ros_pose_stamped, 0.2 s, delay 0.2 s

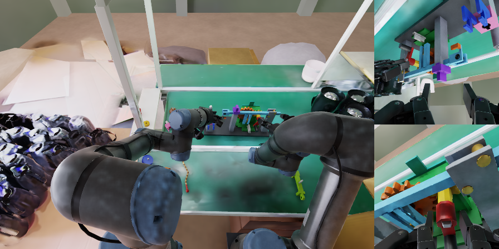R 617 -396 124, 87 24 -43, -1 -86 -50, 34. L 530 -129 258, 59 -57 -57, 70 72 1, 42. Camera -85 -1 914, 65 2 -76, 3 -100 -1
right_pose: {position: {x: 0.6174, y: -0.3959, z: 0.1241}, orientation: {x: -0.835, y: 0.136, z: -0.484, w: 0.223}}
right_gripper: {position: 0.0336}
left_pose: {position: {x: 0.5302, y: -0.1287, z: 0.2581}, orientation: {x: 0.335, y: 0.820, z: -0.170, w: 0.432}}
left_gripper: {position: 0.0424}

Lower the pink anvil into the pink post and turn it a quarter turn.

right_pose: {position: {x: 0.5968, y: -0.4021, z: 0.1439}, orientation: {x: -0.835, y: 0.136, z: -0.484, w: 0.223}}
left_pose: {position: {x: 0.5300, y: -0.1288, z: 0.2582}, orientation: {x: 0.336, y: 0.820, z: -0.170, w: 0.431}}
left_gripper: {position: 0.0423}
